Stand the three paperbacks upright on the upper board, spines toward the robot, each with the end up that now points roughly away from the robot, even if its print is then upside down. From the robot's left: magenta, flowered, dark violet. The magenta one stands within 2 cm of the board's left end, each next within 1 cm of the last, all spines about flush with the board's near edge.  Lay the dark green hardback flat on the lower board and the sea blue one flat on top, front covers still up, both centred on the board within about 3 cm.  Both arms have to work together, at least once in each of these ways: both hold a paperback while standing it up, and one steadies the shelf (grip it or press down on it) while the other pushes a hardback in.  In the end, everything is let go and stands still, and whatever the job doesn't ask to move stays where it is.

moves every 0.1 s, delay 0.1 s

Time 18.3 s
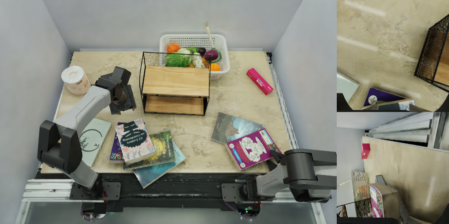C561 R612733323499542591502591458060 L459714367498592538596491527055

R505498498
R505498498
R505498498
R504498499
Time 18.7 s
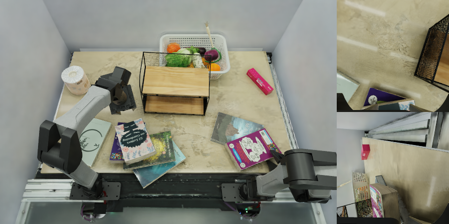C561 R612733322500542591500591458060 L459714367498592538596491527055

R503498499
R503499500
R502499500
hold
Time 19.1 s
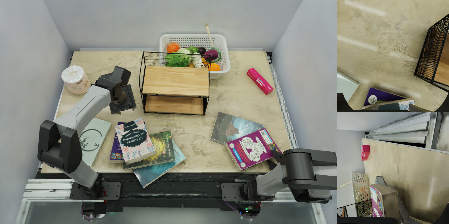C561 R612732322501543590500590457060 L459714367498592538596491527055

hold
hold
hold
R503500502 L504498498500501496516
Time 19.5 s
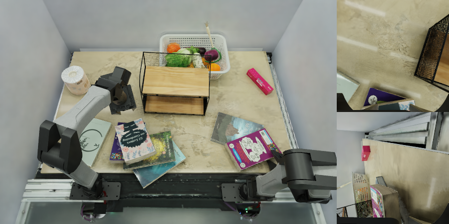C561 R612732322501543590500590457060 L459714367498592538596491527055

R505501503500501500500 L508497496500503492515
R505501508 L511493491501504485506
R501500512 L513489486502505480500
R495499515501501505500 L513485480503506477500
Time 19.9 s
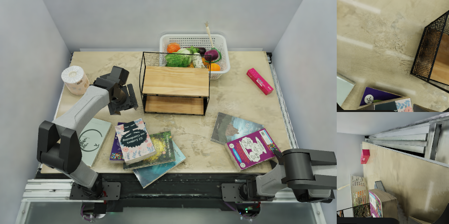C561 R617733323505543590506590456060 L460713366509592538595480526069

R489500516502502509500 L515483477504507475500
R486500517501502510500 L518484477504508475500
R485500517501501511500 L520484476504509475500
R483499514501500511500 L522483476505509475500
